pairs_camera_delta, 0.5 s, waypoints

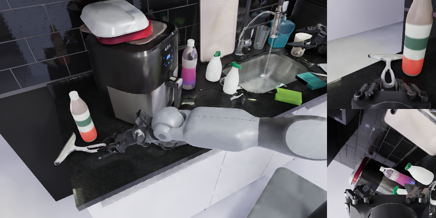R 539 -297 894, -99 -2 13, 12 32 94, 88. L -222 134 765, -85 31 43, 13 -66 74, 32. Camera 842, -2 -73 -68

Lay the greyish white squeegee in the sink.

R: position x=-1 y=-1 z=-1 rotation rx=-0.2 ry=+0.0 rz=-0.1 grip=+1 | L: position x=+22 y=-4 z=+6 rotation rx=+0.2 ry=+8.6 rz=+8.2 grip=-32
